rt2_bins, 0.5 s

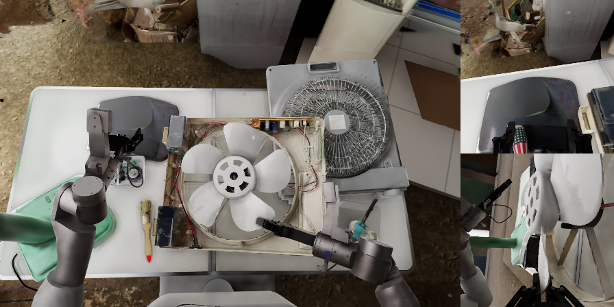R 231 -103 178, 35 86 -37, 9 -43 -90, 6. L 474 254 169, 81 -7 -58, -11 -99 -4, 70. Camera 158 3 979, 30 -4 -95, -1 -100 4

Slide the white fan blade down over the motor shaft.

0 128 126 117 128 129 127 255 128 128 128 128 128 128 0
